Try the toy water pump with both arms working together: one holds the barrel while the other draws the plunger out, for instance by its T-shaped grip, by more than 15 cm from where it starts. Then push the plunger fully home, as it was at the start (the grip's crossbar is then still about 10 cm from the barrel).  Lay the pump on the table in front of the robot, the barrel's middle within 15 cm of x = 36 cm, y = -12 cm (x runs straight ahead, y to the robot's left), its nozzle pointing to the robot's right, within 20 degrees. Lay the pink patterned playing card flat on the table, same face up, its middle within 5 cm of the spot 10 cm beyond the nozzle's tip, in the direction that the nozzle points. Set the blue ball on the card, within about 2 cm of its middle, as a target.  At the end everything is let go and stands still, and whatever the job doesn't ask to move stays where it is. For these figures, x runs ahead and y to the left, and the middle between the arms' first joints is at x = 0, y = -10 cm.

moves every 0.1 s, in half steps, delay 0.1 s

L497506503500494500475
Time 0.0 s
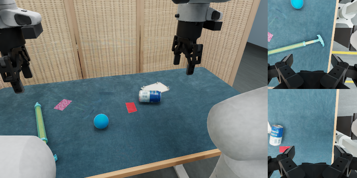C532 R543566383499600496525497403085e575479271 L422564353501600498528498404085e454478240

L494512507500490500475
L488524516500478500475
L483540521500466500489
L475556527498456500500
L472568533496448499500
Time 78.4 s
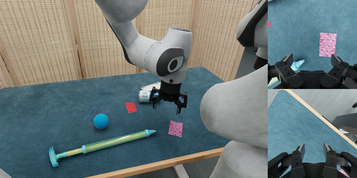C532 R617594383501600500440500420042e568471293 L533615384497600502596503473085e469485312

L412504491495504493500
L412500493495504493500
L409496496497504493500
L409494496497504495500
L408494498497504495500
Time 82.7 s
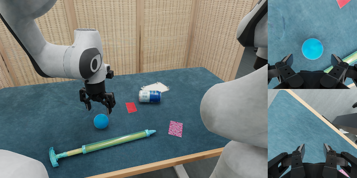C532 R617594383501600500440500420042e568471293 L464616384501600501596500471085e449475301

L502578502
L502578502
L499564504
L499548506
L498536508
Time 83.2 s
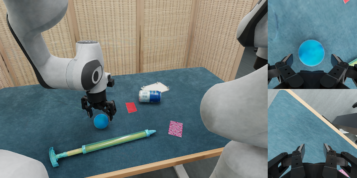C532 R617594383501600500440500420042e568471293 L465626384502600501596499471085e449478308

L497530512
L497524512
L497522512
L497520512
L497518512
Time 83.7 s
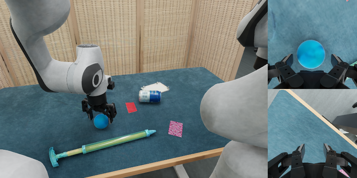C532 R617594383501600500440500420042e568471293 L465628383502600501596499471085e450479310

L497518512
L497518512
L497516512497500503460
L498514508497498503460
L501508504497498503460
L502502500500498502460
L503498497500500502460
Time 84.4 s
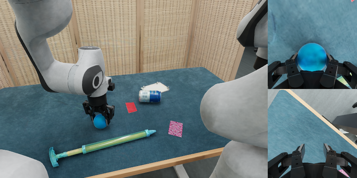C532 R617594383501600500440500420042e568471293 L464631385500600500596500472055e450481313

L501498494500500500460
L501498494498500500460
L501498494498500500460
L501498494
L501498494
L501498494
L501498496
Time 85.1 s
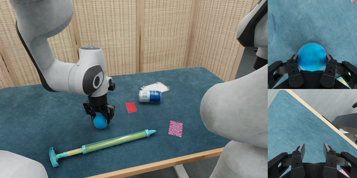C532 R617594383501600500440500420042e568471293 L465631385500600500596500472053e450481313

L501482496
L501468496
L500438498
L502412500
L503406503
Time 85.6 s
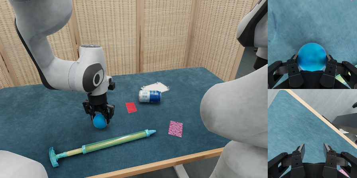C532 R617594383501600500440500420042e568471293 L464629385499600498596500472053e450480311

L504412501
L504438499
L505464495
L504484493
L504494493
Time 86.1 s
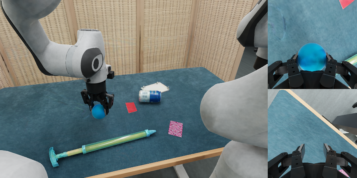C532 R617594383501600500440500420042e568471293 L464617386499600499596501472053e449476302

L504496493
L503494495
L503494497
L500492498
L498492500
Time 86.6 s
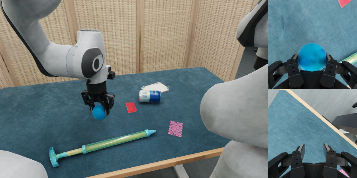C532 R617594383501600500440500420042e568471293 L465617385500600498596500472053e449476302

L496494499
L496496501
L496500501
hold
hold
